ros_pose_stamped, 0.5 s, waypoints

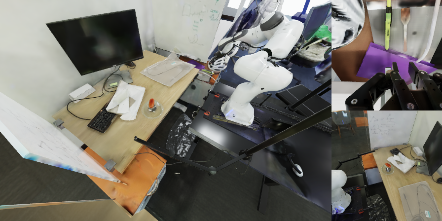R 370 -587 -2, 46 2 -89, -6 100 -1, 27. Camera 119 695 801, 31 -48 -82, -83 -55 0
pose: {position: {x: 0.3698, y: -0.5871, z: -0.0023}, orientation: {x: -0.032, y: 0.970, z: 0.004, w: 0.239}}
gripper: {position: 0.0266}

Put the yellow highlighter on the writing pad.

pose: {position: {x: 0.3659, y: -0.5847, z: 0.0027}, orientation: {x: -0.022, y: 0.971, z: 0.000, w: 0.238}}
gripper: {position: 0.0261}
